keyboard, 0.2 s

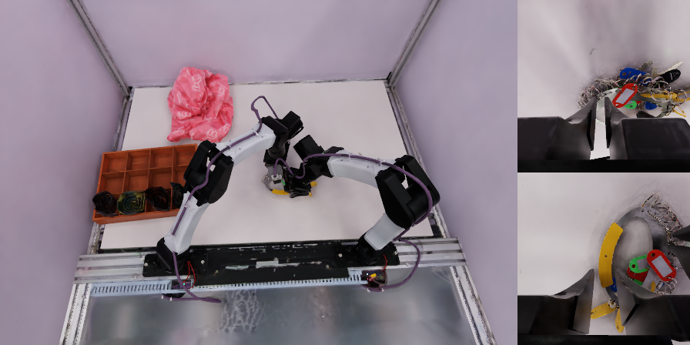R 109 921 409, -58 81 -9, -15 0 99, 32. L 58 914 494, 10 98 17, 96 -5 -26, 11. Camera 947, 0 89 47, 100 0 0

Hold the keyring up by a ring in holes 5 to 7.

L> x1
